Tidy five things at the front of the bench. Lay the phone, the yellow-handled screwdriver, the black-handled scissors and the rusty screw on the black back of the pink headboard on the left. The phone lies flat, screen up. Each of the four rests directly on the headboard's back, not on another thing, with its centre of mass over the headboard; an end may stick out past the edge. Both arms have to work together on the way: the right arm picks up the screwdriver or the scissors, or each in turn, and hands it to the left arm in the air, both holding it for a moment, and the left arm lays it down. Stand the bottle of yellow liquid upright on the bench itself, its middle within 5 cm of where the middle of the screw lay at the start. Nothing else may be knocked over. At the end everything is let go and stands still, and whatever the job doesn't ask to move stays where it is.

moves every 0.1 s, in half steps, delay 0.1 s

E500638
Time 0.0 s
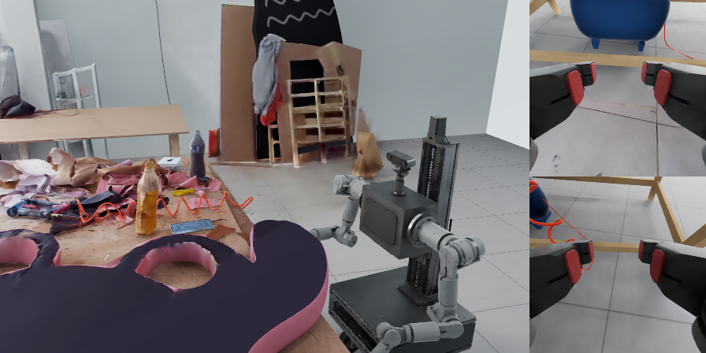C521 R467866782430567475463496593106e603808845 L547881584431565469461503592106e689810640 E500511

E500638
E500594
E500527
hold
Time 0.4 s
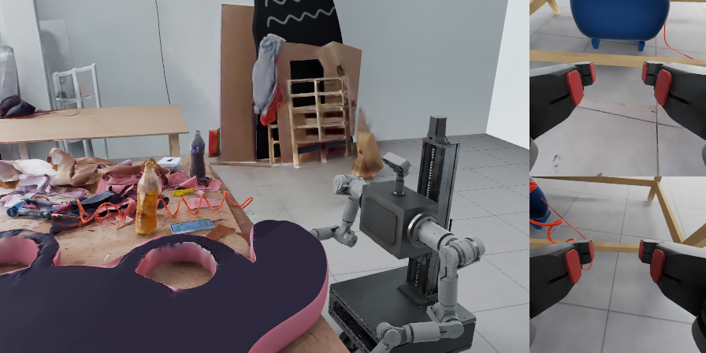C521 R467866782430567475463496593106e603808845 L547881584431565469461503592106e689810640 E500535

hold
R500486500e500486500 L500486500e500486500
R500472500e500472500 L500472500e500472500
R500464500e500464500 L500464500e500464500
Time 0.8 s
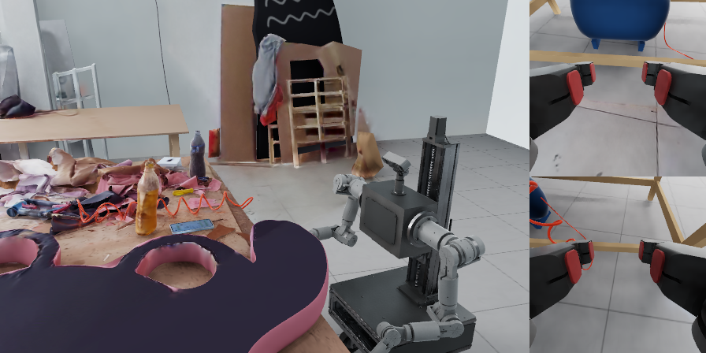C521 R467865783430567475463496593106e603807845 L547879584431565469461503592106e689808640 E500535

R500464500e500464500 L500464500e500464500
R500464500e500464500 L500464500e500464500
R500464500e500464500 L500464500e500464500
R500464500e500464500 L500464500e500464500
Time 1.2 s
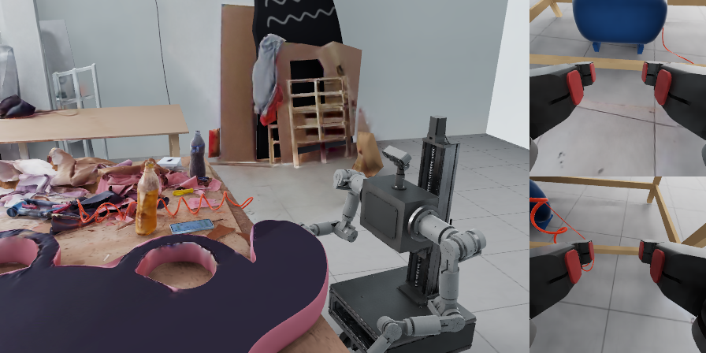C521 R467858782430567475463496593106e603800845 L547872584431565469461503592106e689801640 E500535

R500462500e500464500 L500464500e500464500
R500464500e500464500 L500464500e500464500
R500464500e500464500 L500464500e500464500
R500464500e500464500 L500462500e500464500
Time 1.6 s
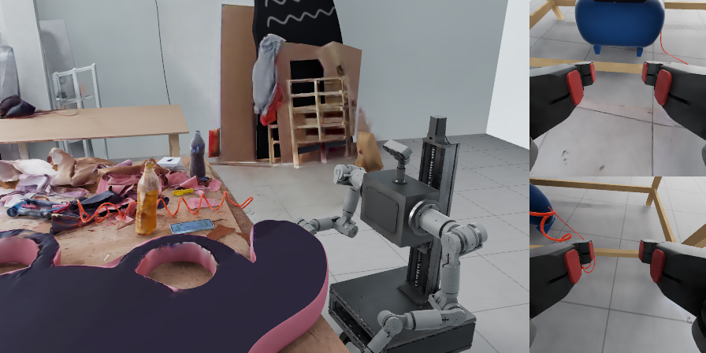C521 R467850782430567475463496593106e603793845 L547865584431565469461503592106e689794640 E500535

R500464500e500464500 L500464500e500464500
R500464500e500464500 L500464500e500464500
R501464498e500464500 L500464500e500464500
R500464500e500464500 L500464500e500464500
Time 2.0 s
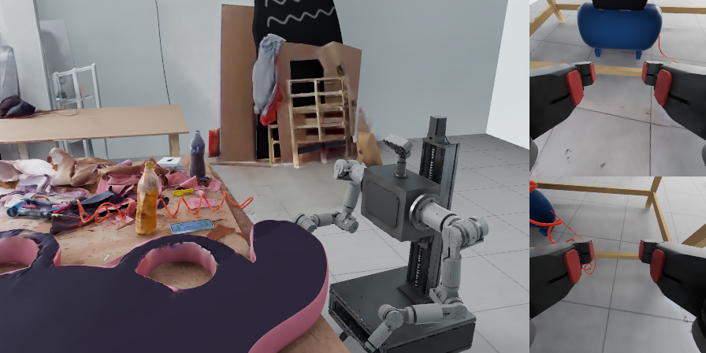C521 R467843782430567475463496593106e603786845 L547858584431565469461503592106e689787640 E500535

R500464500e502464501 L500464500e500462500
R500464500e500464500 L500464500e500464500
R502464501e502464501 L500464500e500464500
R500464500e502464501 L500464500e500464500
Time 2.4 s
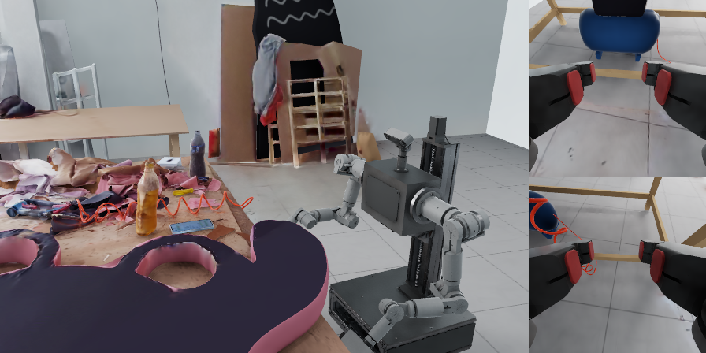C521 R467836782430567475463496593106e603779845 L547851584431565469461503592106e689780640 E500535

R500466500e500464500 L500462500e500464500
R500466500e500464500 L500462500e500464500
R500464500e500464500 L499464502e500464500
R500464500e500464500 L500464500e500464500
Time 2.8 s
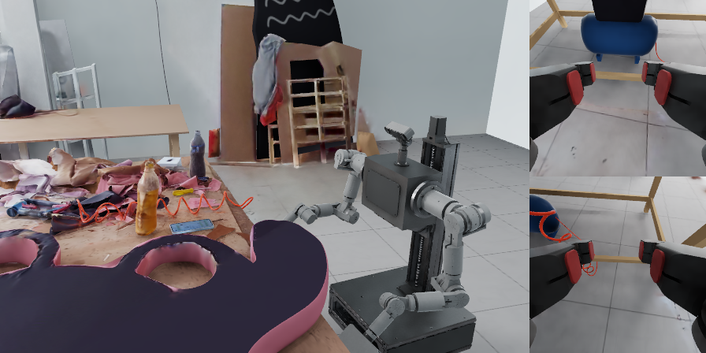C521 R467829782430567475463496593106e603772845 L547844584431565469461503592106e689773640 E500535

R500464500e500464500 L500464500e500464500
R500464500e500464500 L500466500e500464500
R500464500e500464500 L500464500e500464500
R500464500e500464500 L500464500e500464500
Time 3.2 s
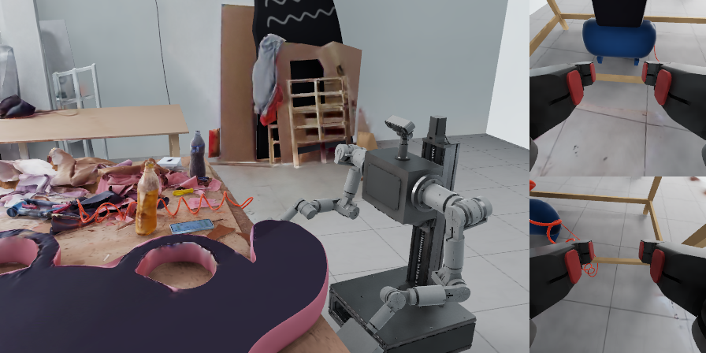C521 R467821782430567475463496593106e603764845 L547836584431565469461503592106e689765640 E500535

R500464500e502464501 L500464500e500464500
R499464502e502464501 L500464500e500464500
R500464500e500464500 L500464500e500464500
R500464500e499464502 L500464500e500464500
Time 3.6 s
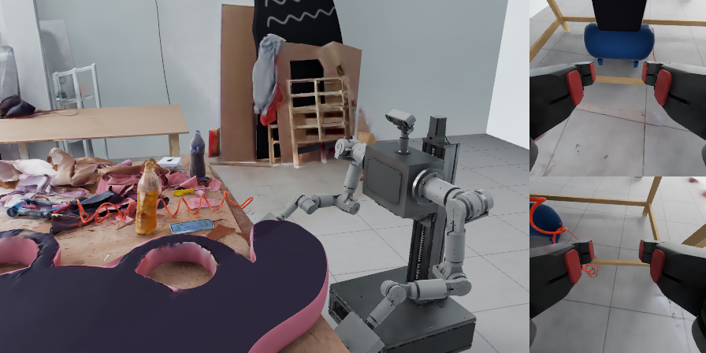C521 R467815782430567475463496593106e603758845 L547830584431565469461503592106e689759640 E500535

R502464501e499464502 L500464500e500464500
R500464500e500464500 L500464500e500464500
R500464500e500464500 L499464502e500462500
R500464500e500462500 L500464500e500462500
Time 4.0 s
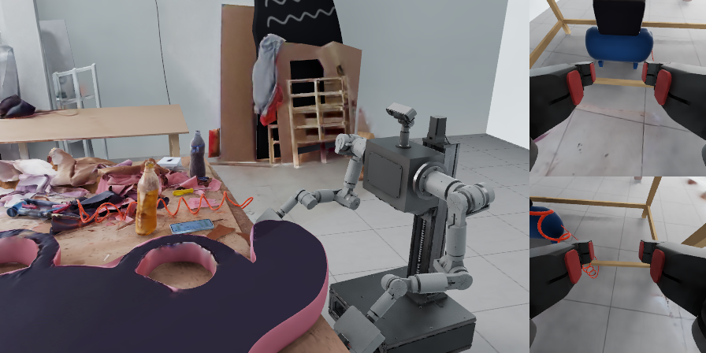C521 R467807783430567475463496593106e603750845 L547822584431565469461503592106e689752640 E500535

R500464500e500464500 L501464498e500464500
R500462500e500464500 L500464500e500464500
R500464500e500464500 L499464502e500464500
R500464500e500464500 L500464500e500464500
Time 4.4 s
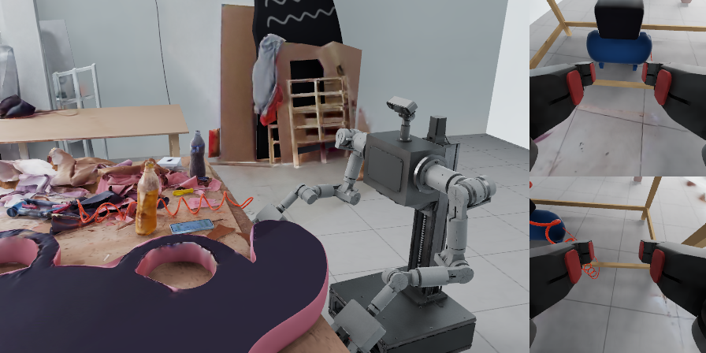C521 R467801782430567475463496593106e603744845 L547816584431565469461503592106e689745640 E500535

R500464500e500464500 L500464500e500464500
R500464500e500464500 L500464500e500464500
R500464500e500464500 L500464500e500464500
R500464500e500464500 L500464500e500464500
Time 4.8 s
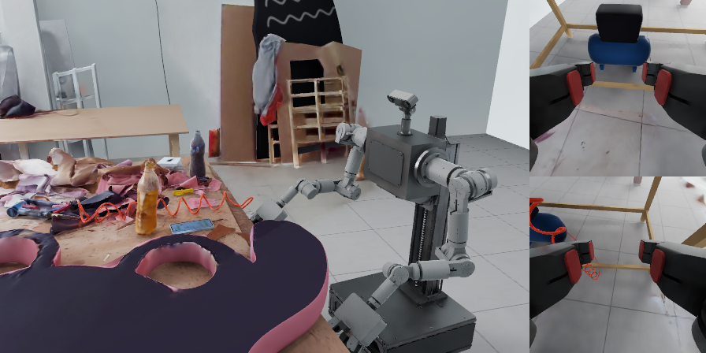C521 R467794782430567475463496593106e603737845 L547809584431565469461503592106e689738640 E500535

R501464498e500464500 L500464500e500464500
R500464500e500464500 L500464500e500464500
R500464500e500464500 L500464500e500464500
R500464500e500464500 L500464500e500464500
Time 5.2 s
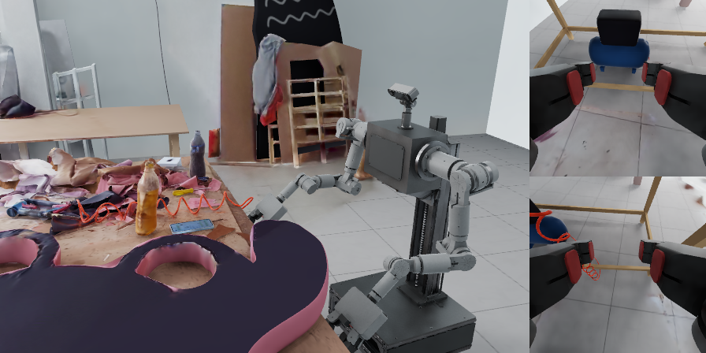C521 R467787782430567475463496593106e603730845 L547802584431565469461503592106e689731640 E500535

R500464500e500464500 L500464500e500464500
R500464500e500464500 L500464500e500464500
R500464500e500464500 L500464500e500464500
R502464501e500464500 L500464500e500464500
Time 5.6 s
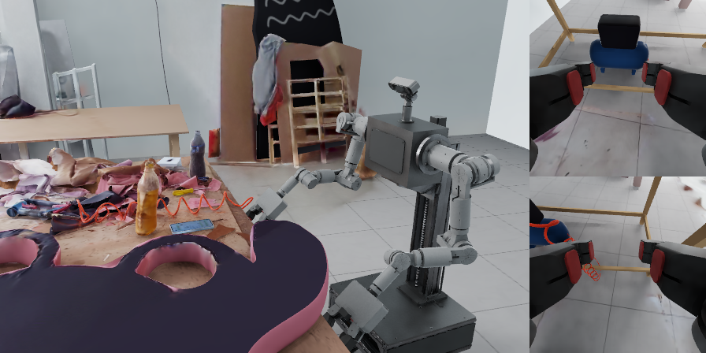C521 R467780782430567475463496593106e603723845 L547795584431565469461503592106e689724640 E500535

R500464500e500464500 L500464500e500464500
R500464500e501464498 L500464500e500464500
R500464500e500464500 L500464500e500464500
R500474500e500474500 L500474500e500474500
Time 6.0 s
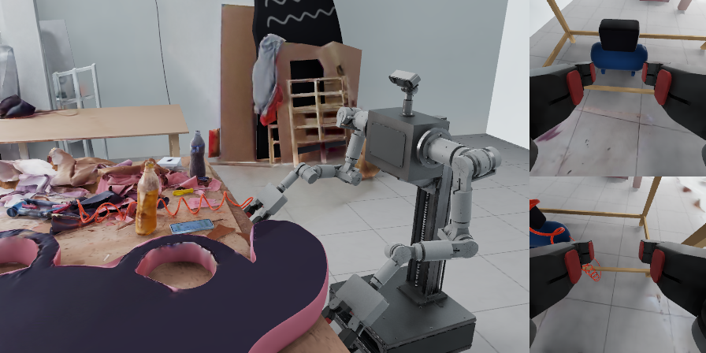C521 R467772782430567475463496593106e603716845 L547787584431565469461502592106e689718640 E500535

R500488500e500488500 L500488500e500488500
Re502494501 Le500494500
Re502494501 Le500494500
Re503494499 Le500494500
Re503494499 Le500494500
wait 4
R504484517500498500500 L521488496500504500500
R509468536499496502500 L543480490501510498500
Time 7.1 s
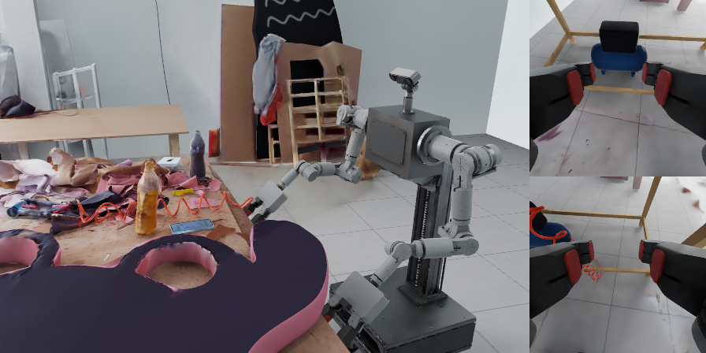C521 R467770783430567474462496593106e602714847 L547785584430565469461502592106e691715638 E500535

R514448562497494501500e495478602 L573470480502518496500
R518434577497492501500e491462633 L593462478502522496500
R523434587497490501500 L603458475502522496500
R523434587497490503500 L602458479503524497500
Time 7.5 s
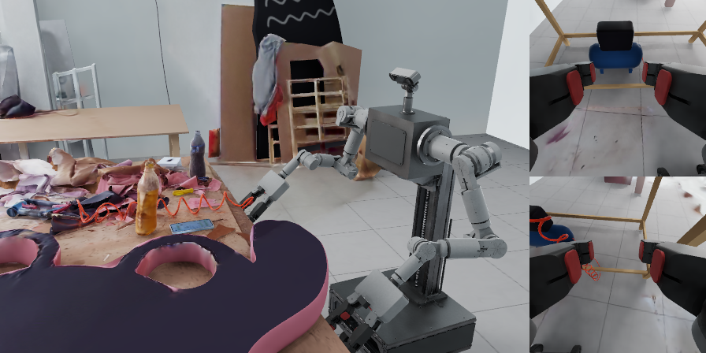C521 R470758796430565470458497591106e602708866 L563778580428566479473502596106e709706620 E500535

R521432586499492502500e511422632 L601454481503524497500
R521428585499492502500e508400637 L600454478502524496500
R520426584497490503500 L594446482502522496500
R521428585497490501500 L590438485502522496500
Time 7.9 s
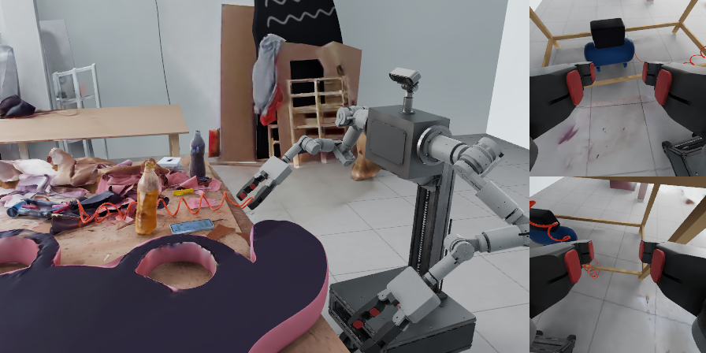C521 R474744813431563464452498588106e605692892 L584768574427568491490502599106e730679599 E500535

R517424574497492501500e523362601 L584434489503520497500e524310453
R515414564497490501500e516314602 L574424498505520498500e536406506
R505402541499490502500 L569400496505518498500e551476543
R499394519500490500500 L559368505506520502500e552506552
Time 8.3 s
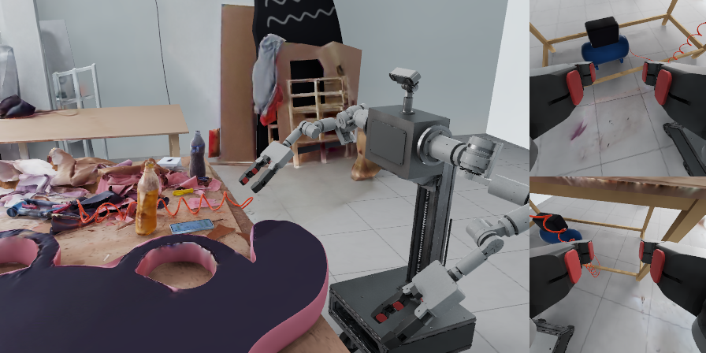C521 R477726829433561458446499584106e608662911 L600756569429571500503503600106e738652591 E500536

R486400486501494498500e457330521 L541374517507514503500
R478408452501494498500 L533388505504510500500
R473416435 L520388498502508501500
R471430423502498496500 L515392500500506500500
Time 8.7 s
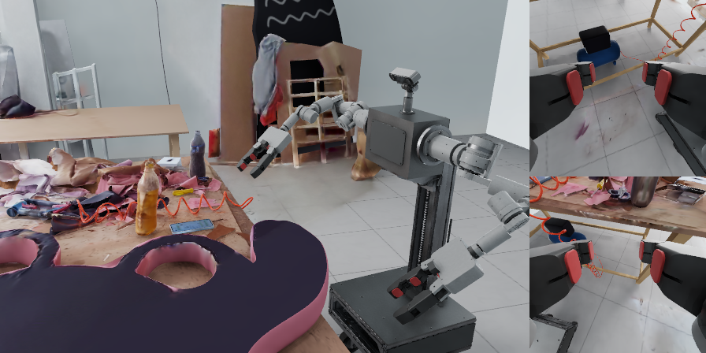C521 R474706824435562455443500582106e601631915 L608731570429570509513500599106e744653598 E500536

R465432417 L511392500500504500500
R466438413 L508388501500504500500
R468442409503498499500 L505390504500506500500e463504470
R469446407 L505386504500506500500e453498461
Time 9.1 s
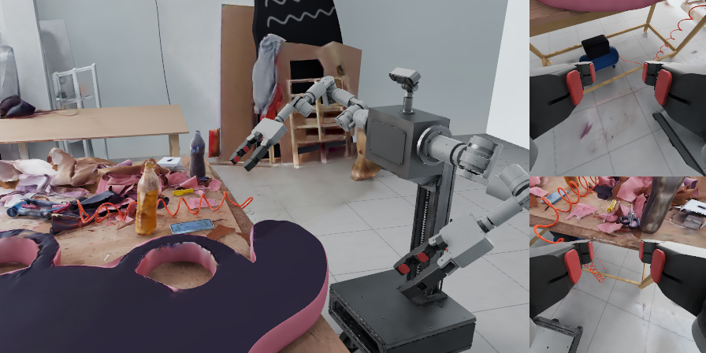C521 R467691806436563455442500582106e585605904 L611707569429570511516500599106e740653595 E500536

R476448401499500502500 L501384507500508500500
R479452403496502505500 L499388513500508500500
R486460397496502509500 L492392520500510500500
R494470394495502513500 L488390523498514499500
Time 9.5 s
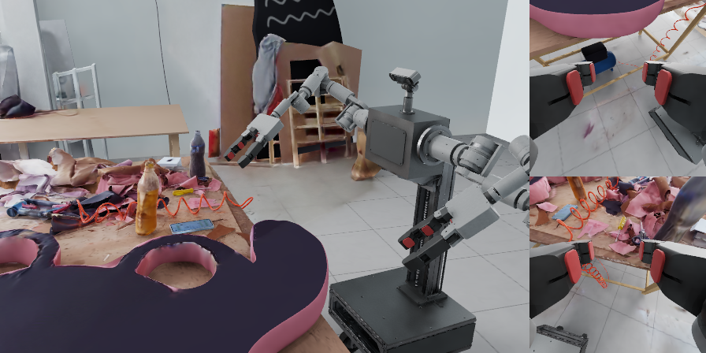C521 R462680786435561455443500582106e573592889 L611684570430570515521500598106e730649586 E500536

R502478390492502518500 L482392534498516499500
R506484390490504520500e424524438 L475396539500518500500
R515494389486506523500e414530415 L469404550500522500500
R525500387484506528500 L462410560498524499500
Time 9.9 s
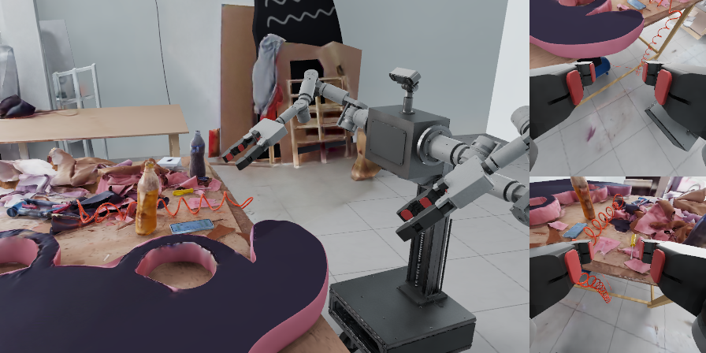C521 R462676763426548454447499585106e558597876 L607662577432570523532500595106e714637578 E500535

R530504385483504530500 L456416566499526497500
R531506387483506530500 L452420569499526497500
R530506400486506524500e443568328 L457432562498522499500e443416511
R529508413487504521500e471566350 L465442553500520500500e455426516
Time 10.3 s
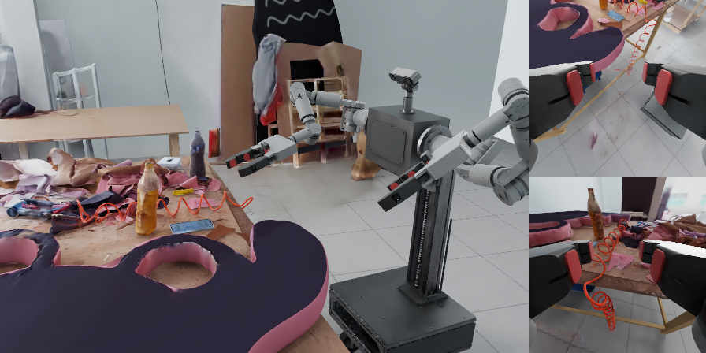C521 R467677741416526453451499587106e541609848 L597645591439571534549500587106e699621577 E500535

R519502439489502515500 L477456536500514500500
R513504458494500510500 L482470527500510500500
R507504479 L492486514
R502500494 L497496503
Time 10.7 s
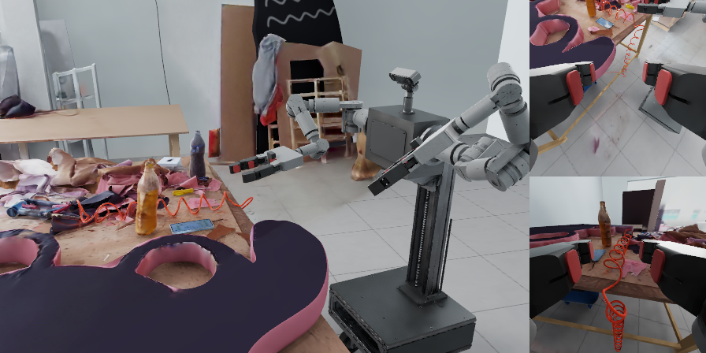C521 R471677728413514452452500588106e537619827 L593637598442571540557500582106e692611579 E500535

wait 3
B504503501
B507507501
B510510500
B513513500
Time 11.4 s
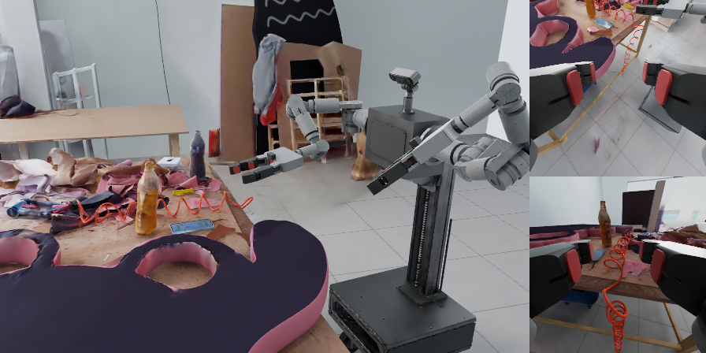C521 R471677727413514452452500588106e536620825 L593637597442571540557500582106e691610579 E500535

B514514500
B514515500
B514515500
B514515500
